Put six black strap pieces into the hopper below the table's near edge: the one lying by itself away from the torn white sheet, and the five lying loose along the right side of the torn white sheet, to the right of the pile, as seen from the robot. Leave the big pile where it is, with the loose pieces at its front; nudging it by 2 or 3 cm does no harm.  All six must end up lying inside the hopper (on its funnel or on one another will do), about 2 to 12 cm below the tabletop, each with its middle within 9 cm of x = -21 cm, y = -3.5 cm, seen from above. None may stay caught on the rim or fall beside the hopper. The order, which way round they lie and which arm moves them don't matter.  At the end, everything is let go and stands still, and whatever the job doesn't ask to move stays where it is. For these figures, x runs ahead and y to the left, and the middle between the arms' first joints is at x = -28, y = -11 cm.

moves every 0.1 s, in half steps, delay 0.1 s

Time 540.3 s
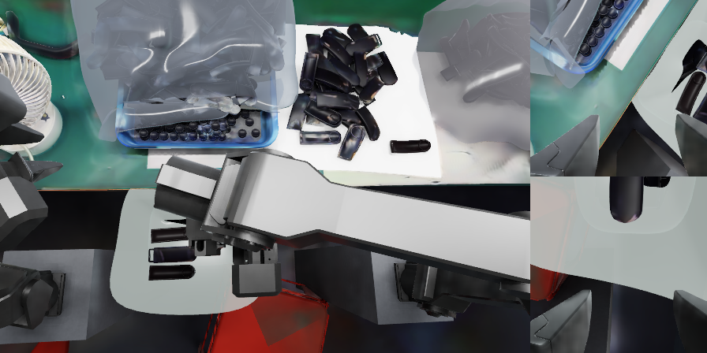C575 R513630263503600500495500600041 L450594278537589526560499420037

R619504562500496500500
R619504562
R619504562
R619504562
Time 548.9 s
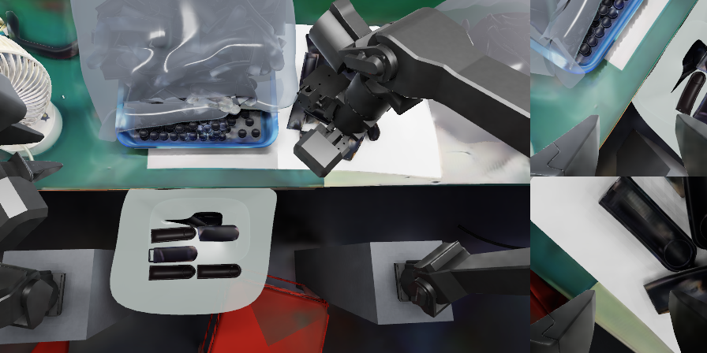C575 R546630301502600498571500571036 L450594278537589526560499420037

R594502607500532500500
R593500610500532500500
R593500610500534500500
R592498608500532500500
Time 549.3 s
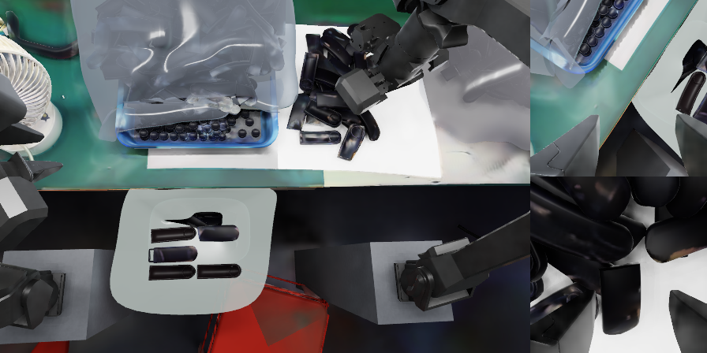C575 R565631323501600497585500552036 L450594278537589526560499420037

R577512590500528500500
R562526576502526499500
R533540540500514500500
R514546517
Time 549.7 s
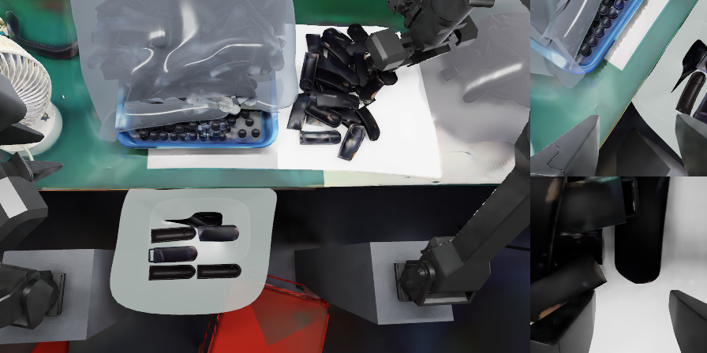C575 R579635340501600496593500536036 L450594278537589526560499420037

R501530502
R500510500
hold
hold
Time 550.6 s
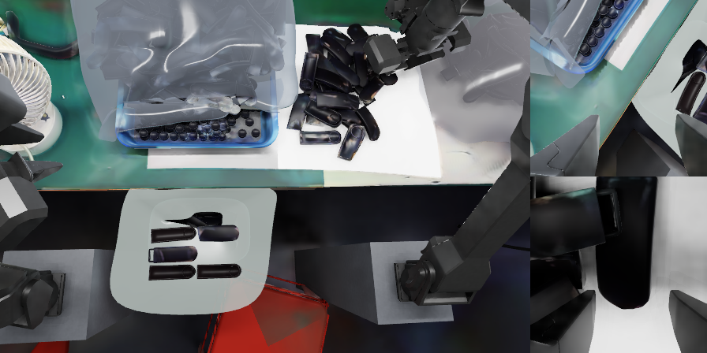C575 R579641341501600497594500535036 L450594278537589526560499420037

R496526498
R500522500
R502520499
R502512499
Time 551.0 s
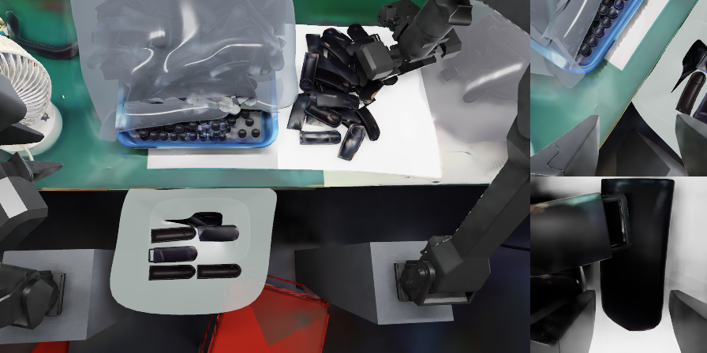C575 R579646341501600497594500535036 L450594278537589526560499420037

R500504500
hold
hold
hold
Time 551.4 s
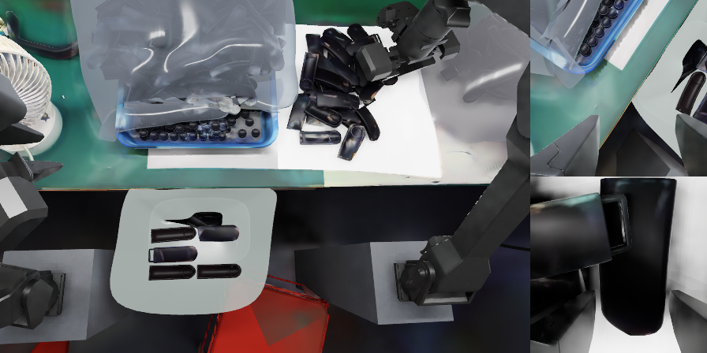C575 R579646341501600497594500535036 L450594278537589526560499420037

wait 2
R502502499500500500478
R502504499500500500478
R514502501500500500486
R528500503502500499489
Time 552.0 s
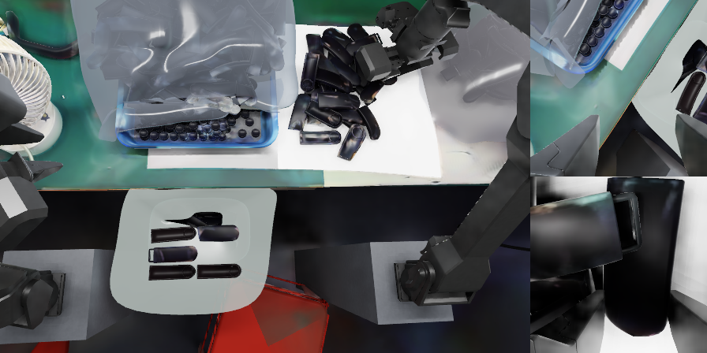C575 R578646341499600497594502535027 L450594278537589526560499420037

R534490506502500499489
R534484503499500498489
R512450495
R494418489
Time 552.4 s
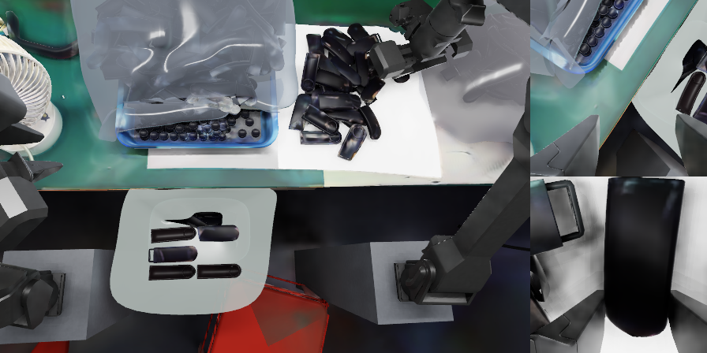C575 R584644342501600497594500535027 L450594278537589526560499420037

R478424482
R471450475
R479480484
R492492494
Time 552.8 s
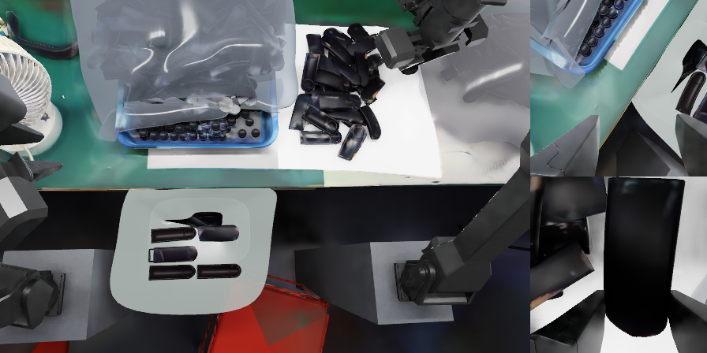C575 R580632338501600496593501536027 L450594278537589526560499420037

hold
hold
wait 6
R484500487500486500490
R469502471500472500490
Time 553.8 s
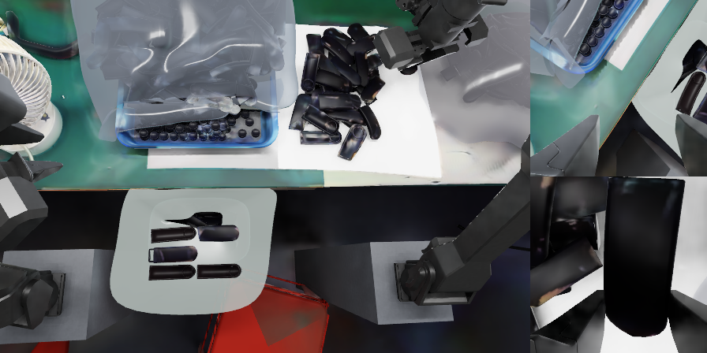C575 R580632337501600497593501536027 L450594278537589526560499420037

R436502444500464500490
R413500426500464500490
R395500413500466500490
R391500409500466500490
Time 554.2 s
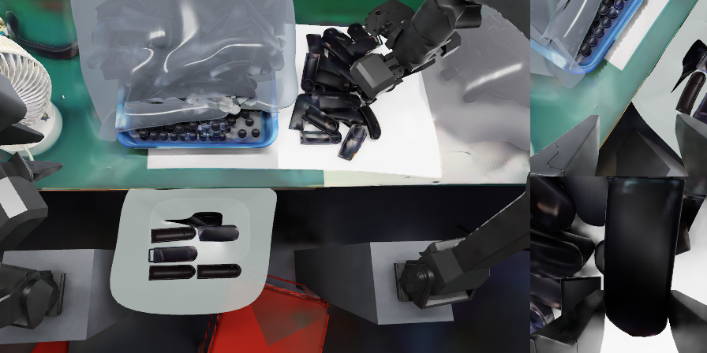C575 R566631326501600497582501557027 L450594278537589526560499420037

R390502404500466500490
R390502404500464500490
R388502406500464500490
R391500406500466500490
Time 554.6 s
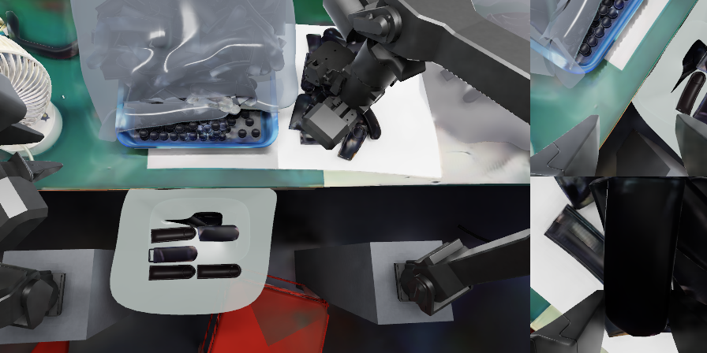C575 R544631307502600498565500576027 L450594278537589526560499420037

R394502401500466500490
R396504399500464500490
R402508394500464500490
R408510389500466500490
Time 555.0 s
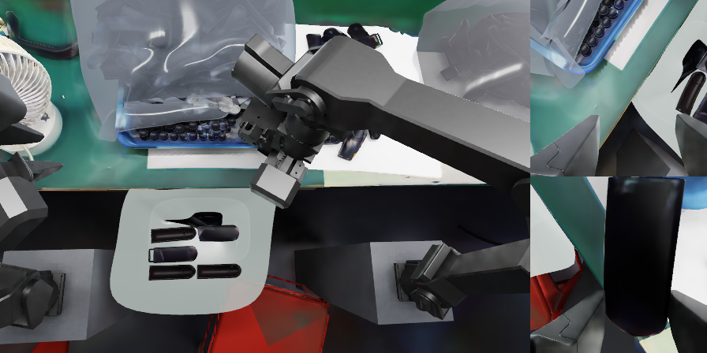C575 R522632287503600499544500590027 L450594278537589526560499420037

R419526383500466500490
R430538381500466500490
R446562397500464500490
R454578416500466500490
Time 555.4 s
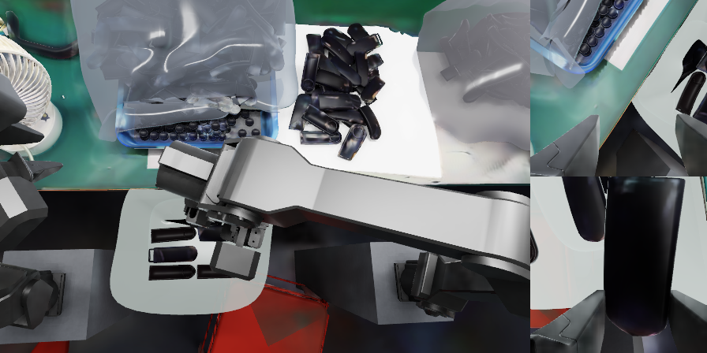C575 R507638264503600500522500598027 L450594278537589526560499420037

R470580445500466500490
R480572460500464500490
R490556482500478500490
R496544493500492500490
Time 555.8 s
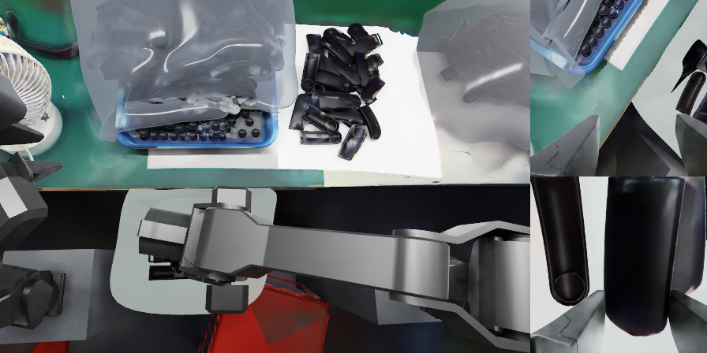C575 R502653253503600500498500600027 L450594278537589526560499420037

R500522500500500500518
R500506500500500500518
R498498501501500502514
hold
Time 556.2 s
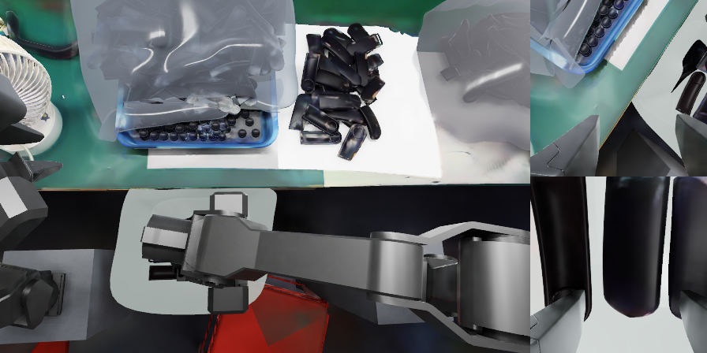C575 R502657252503600500497500600045 L450594278537589526560499420037

hold
hold
hold
R500482500500504510500
R497464500499508521500
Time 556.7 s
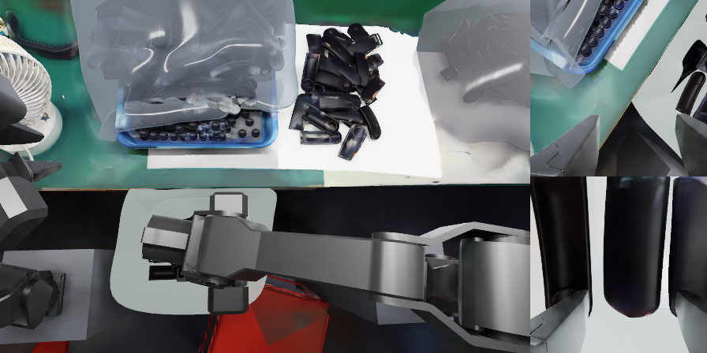C575 R502656252502600500497500600043 L450594278537589526560499420037

R497428500500510526540
R498402501499510524540
R497380505500510526529
R495372509500510526508
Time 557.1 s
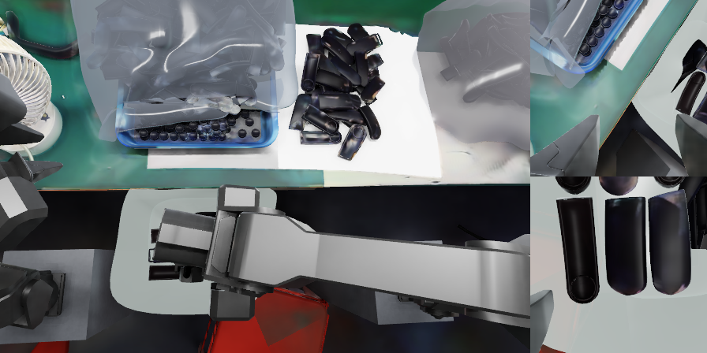C575 R501641253485599501503499600083 L450594278537589526560499420037

R491376515502510527500
R491386518502510527500
R494418515503510526500
R495444509502510524500
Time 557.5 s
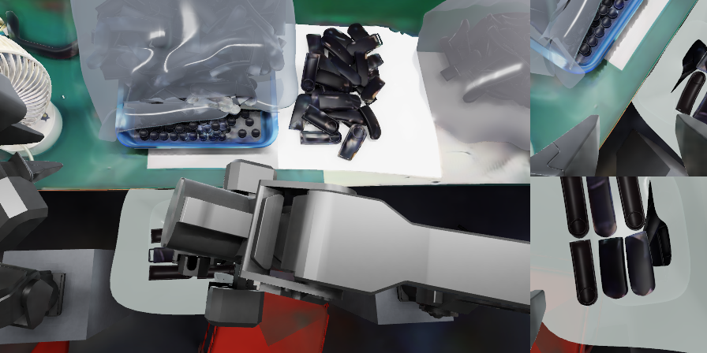C575 R499617256467594504511500599086 L450594278537589526560499420037

R498474504501506514500
R498492501
hold
hold
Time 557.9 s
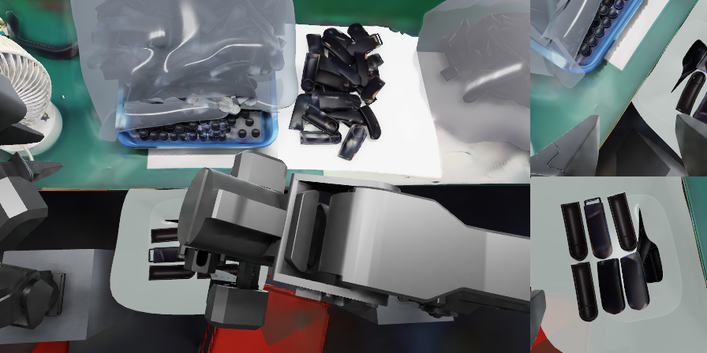C575 R498612256459591506515500599086 L450594278537589526560499420037

hold
hold
hold
hold
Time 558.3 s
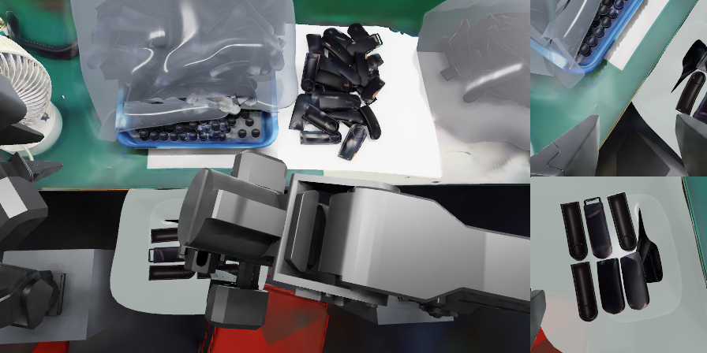C575 R498612256459591506515500599086 L450594278537589526560499420037

hold
hold
hold
hold
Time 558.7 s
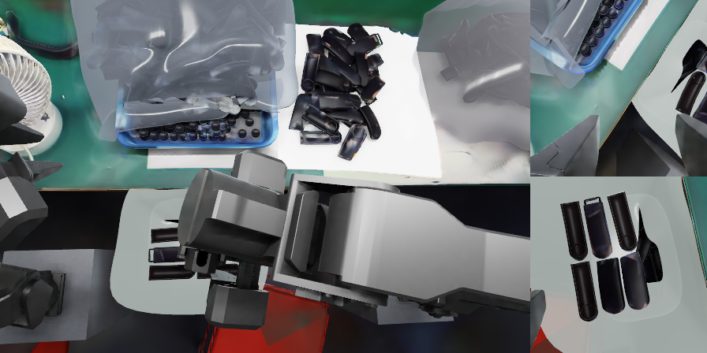C575 R498612256459591506515500599086 L450594278537589526560499420037

hold
hold
hold
hold
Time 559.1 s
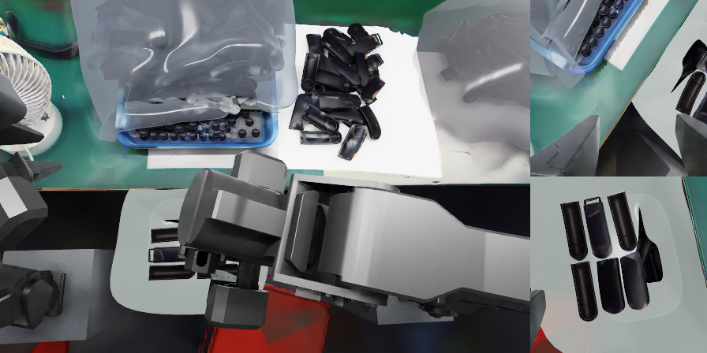C575 R498612256459591506515500599086 L450594278537589526560499420037

done
